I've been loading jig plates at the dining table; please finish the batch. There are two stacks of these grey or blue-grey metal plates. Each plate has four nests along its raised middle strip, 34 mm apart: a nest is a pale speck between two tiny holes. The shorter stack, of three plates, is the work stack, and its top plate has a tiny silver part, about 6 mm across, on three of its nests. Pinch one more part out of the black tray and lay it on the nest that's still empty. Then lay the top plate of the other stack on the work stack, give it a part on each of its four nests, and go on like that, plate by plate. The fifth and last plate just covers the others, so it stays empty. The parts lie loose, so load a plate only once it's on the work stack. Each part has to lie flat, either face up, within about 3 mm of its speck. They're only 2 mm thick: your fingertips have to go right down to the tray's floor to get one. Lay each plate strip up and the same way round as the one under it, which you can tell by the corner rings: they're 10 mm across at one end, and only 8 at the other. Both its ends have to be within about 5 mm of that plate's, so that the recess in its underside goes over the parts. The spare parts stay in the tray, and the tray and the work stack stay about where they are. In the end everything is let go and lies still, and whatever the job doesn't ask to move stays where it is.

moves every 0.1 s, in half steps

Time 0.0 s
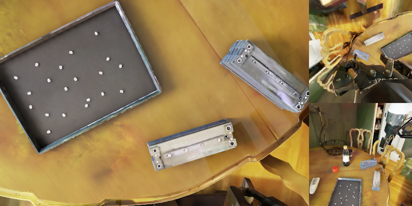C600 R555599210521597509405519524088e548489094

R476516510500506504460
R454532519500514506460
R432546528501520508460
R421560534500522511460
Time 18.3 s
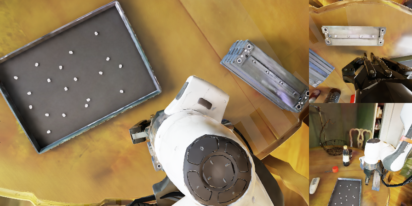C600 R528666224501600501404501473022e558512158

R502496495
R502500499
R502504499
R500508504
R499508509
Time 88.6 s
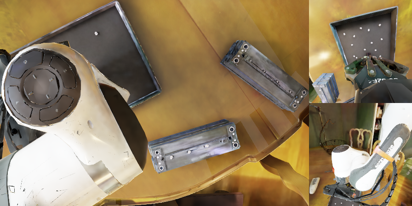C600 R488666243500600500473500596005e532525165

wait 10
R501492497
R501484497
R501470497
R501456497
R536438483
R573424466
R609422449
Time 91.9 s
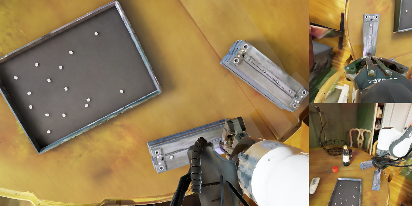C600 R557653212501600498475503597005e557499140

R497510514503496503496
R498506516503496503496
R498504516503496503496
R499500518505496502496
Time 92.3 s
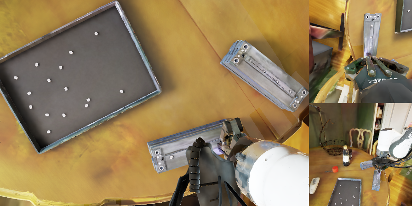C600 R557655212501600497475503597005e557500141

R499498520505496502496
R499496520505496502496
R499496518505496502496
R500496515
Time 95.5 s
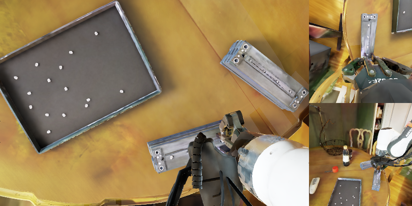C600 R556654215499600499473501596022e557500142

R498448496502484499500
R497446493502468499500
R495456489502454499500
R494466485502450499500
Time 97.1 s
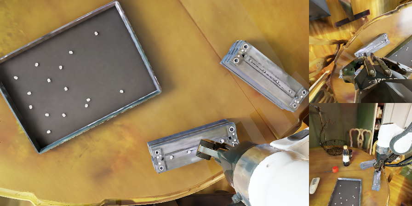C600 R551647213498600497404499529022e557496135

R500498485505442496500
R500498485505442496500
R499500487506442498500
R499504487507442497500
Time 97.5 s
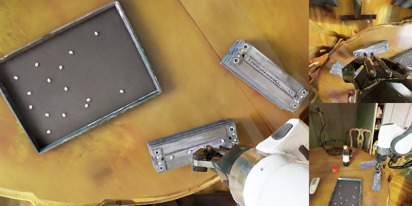C600 R549647211499600497400499501022e557496135

R500512489507444497500
R498522490507444497500
R498528496506460498500
R499532503506474498500
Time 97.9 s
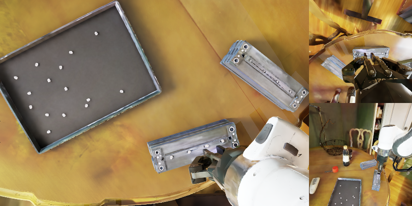C600 R549649210500600498403499477022e557497136

R499532507506488500500
R500528511506492500500
R503526514504496498500
R505522517
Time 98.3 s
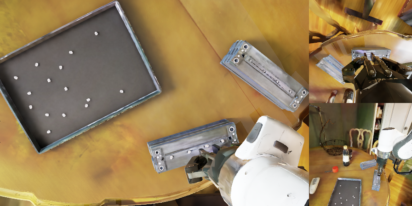C600 R548653210500600497404499473022e558498139

R505520522
R503520523
R501516519506500498500
R500512515506500498500
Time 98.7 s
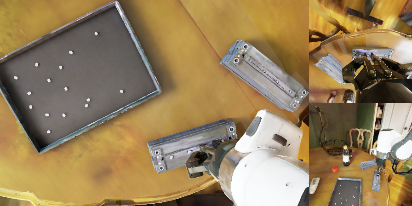C600 R549655211500600497404499472022e559500141

R498508512506500498500
R498506512506502498500
R499504509506502498500
R499504509506502498500
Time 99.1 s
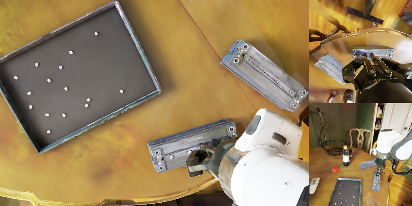C600 R549655212500600498404499472022e559500142

R499504507
R497504503
hold
hold
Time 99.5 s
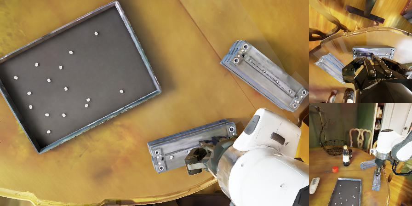C600 R549655213501600499404500473022e559500142

hold
hold
R499502498500500500478
R499502498500500500478
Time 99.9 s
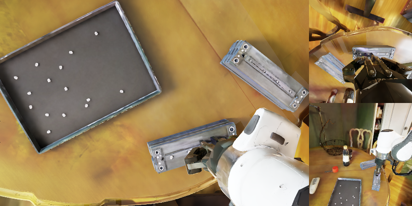C600 R549655213501600500404501473013e559500142

R501502497500500500482
R503502497500500500492
R505502496
R503502497
R503502497
R503502497
R503502497
R503502497
R503502497
R503502497
R503502497
R503502497
R503502497
R503502497
R503502497
R503502497
R503502497
R503500497
R503496497
R503492497
R503486497
R498478490
R492472481
R494478485
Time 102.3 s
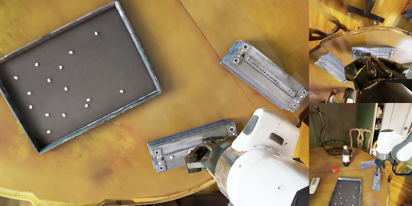C600 R548655213501600500404501473005e559500142

R494482490
R493486494
R493490499
R494494500
R494494500
R494494500
R494494500
R494494500
R494494500
R494494500
R494494500
R494494502
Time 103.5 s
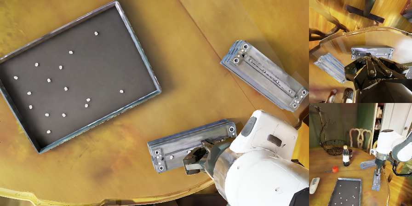C600 R548655213501600500404501473005e559500142

R498494501
R501494502
R503494501
R503494501
R503494501
R503496501
R502496499
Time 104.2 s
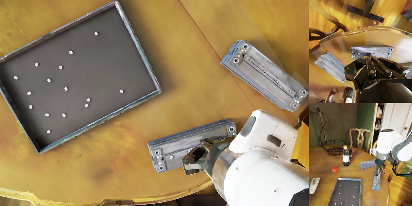C600 R547655213501600500404501473005e559500142

hold
hold
hold
hold
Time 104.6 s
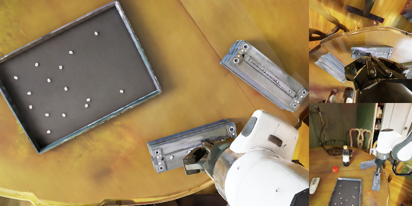C600 R548654213501600500404501473005e558500141

R500502500500498500518
R500502500500498500518
R500502500500498500516
R500502500500498500506
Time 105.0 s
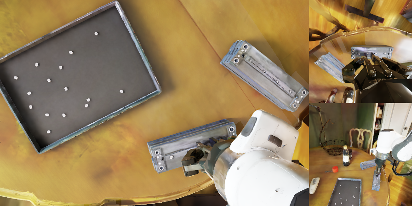C600 R548654213501600500404501473023e558500141

hold
hold
hold
hold
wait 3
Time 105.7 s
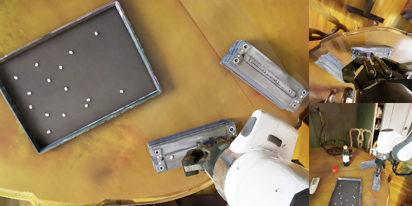C600 R547654213501600500404501472022e558500141

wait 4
R500494500
R500486500
R500472500
R502458499
R527448524500488500500
R551442544500472500500
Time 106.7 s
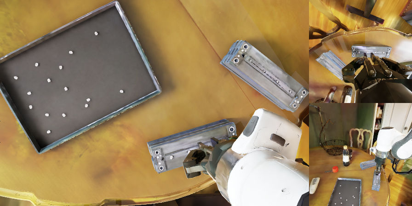C600 R548651214501600499405501468022e558499139

R574456565501460502540
R585472575501454502540
R584490578499452503540
R579506582499450503540
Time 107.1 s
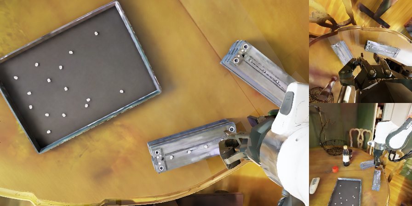C600 R561645223502600501415502447050e562499139

R574522586497448503531
R574530591499448503521
R576544590499448503511
R578556591499448503500
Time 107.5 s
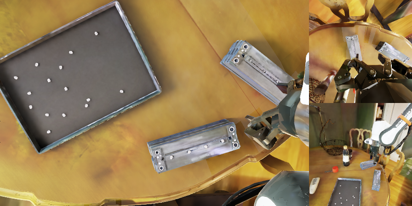C600 R573647234502600501432502427076e569504146

R555566577499464503500
R533572564499478503500
R512556545499490503500
R502538532
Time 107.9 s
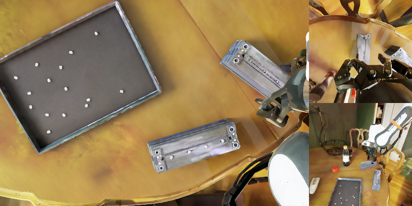C600 R578655241500600500441500419076e575511153

R502520521
R502508516
R503504512
R502504510
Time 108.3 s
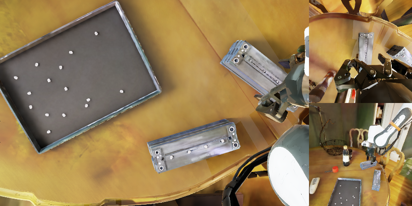C600 R579656243500600500442500419076e575513155

R500506506
R500506504
R499506503
hold
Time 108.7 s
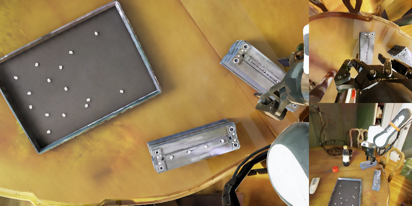C600 R579657243500600500442500418076e576514155

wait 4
R503502501
R506508504
R509510505500498500500
R509512505500498500490
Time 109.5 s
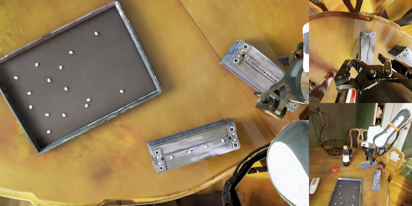C600 R579657244500600500442500418075e576514156

R509514505500500500490
R506510504500500500493
R504506505
R502504504
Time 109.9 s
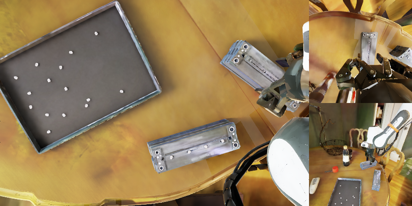C600 R580658244500600500442500418066e576515157

hold
hold
R503502501500498500464
R503502501500498500464
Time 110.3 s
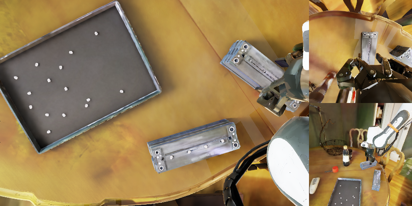C600 R580659244500600500442500418058e576516157

R503502501500500500467
R502502499500500500477
R500502500500500500477
R500502500500500500477
R500502500
R500502500
R500502500
R500502500
R500492500
R500482500
R500464500
R500446500
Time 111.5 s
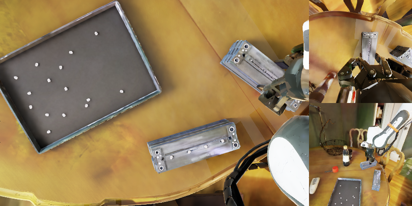C600 R580658245501600500442500418054e576515157

R500442500
R497442497
R482442482501524502490
R465440467502546504490
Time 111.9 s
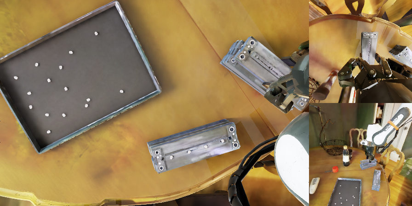C600 R580654246501600500439501421054e575513155

R452446452501566502490
R443450441501578502490
R442456433500582500490
R446458431502586499490
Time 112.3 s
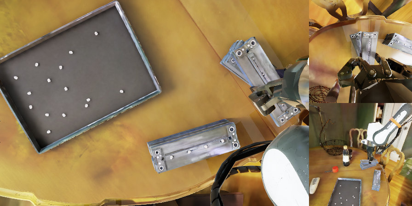C600 R573651241500600498416499446053e571509152

R449462434504586498490
R452466435504586498490
R453468437504586498490
R453470437504588500490
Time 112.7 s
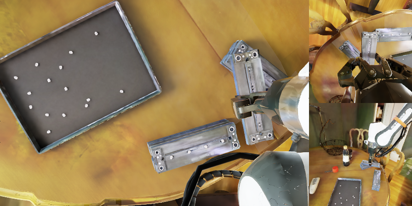C600 R567649235501600497401500484053e565505149

R453470439506588500490
R453472437506588500490
R453472437506586500490
R453474437504586500490
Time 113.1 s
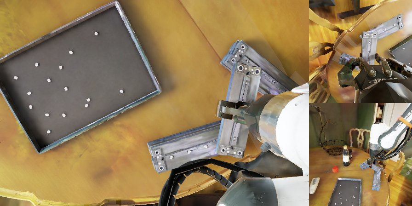C600 R560649228500600498403501525053e560502145

R453474437504588500490
R453476439504588500490
R455478438504588500490
R455480438504588500490
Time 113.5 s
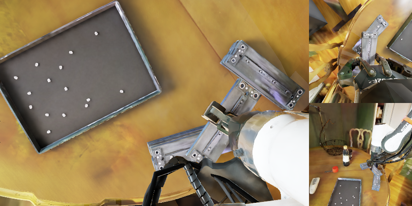C600 R553649222500600497421502562053e556500142

R455482438504588500490
R455482438504586500490
R453490439506586500490
R455498438506586500490
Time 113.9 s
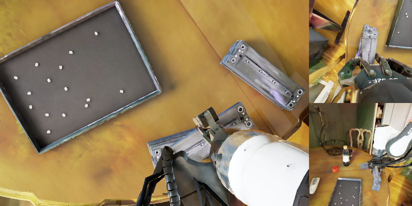C600 R546650216500600497452502588053e553499140

R469500450504564500490
R482498462504540500490
R496498476504522500490
R502500484504514500490
